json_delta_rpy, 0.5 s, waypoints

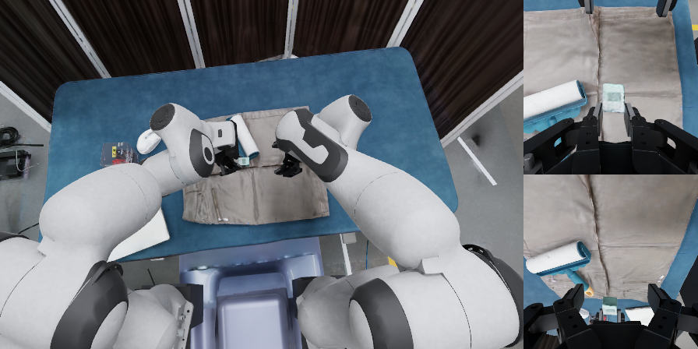R 399 -116 194, 1 50 -87, -100 -2 -3, 72. L 406 6 169, 2 -43 -90, -100 -5 0, 25. Camera 39 -47 1116, 32 -2 -95, -5 -100 1

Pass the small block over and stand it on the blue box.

{"right": {"position": {"x": 9.5, "y": 50.6, "z": 9.3}, "rotation": {"roll": 5.3, "pitch": 1.5, "yaw": 0.9}}, "left": {"position": {"x": 0.1, "y": -0.2, "z": -0.2}, "grip": 0.00}}
